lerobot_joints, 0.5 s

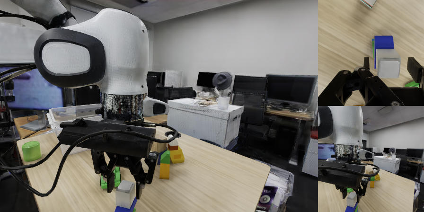R joints -11 3 -37 -138 4 141 -74, 325 -366 97, -1 -1 -100, -41 91 0, 61. Camera 135 -585 356, 79 57 -23, 59 -80 5
{"j1.pos": -11.3, "j2.pos": 2.9, "j3.pos": -36.6, "j4.pos": -138.3, "j5.pos": 3.7, "j6.pos": 140.8, "j7.pos": -74.2, "grip.pos": 69}

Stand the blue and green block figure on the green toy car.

{"j1.pos": -11.5, "j2.pos": 4.3, "j3.pos": -36.4, "j4.pos": -138.0, "j5.pos": 6.4, "j6.pos": 141.2, "j7.pos": -76.7, "grip.pos": 7}
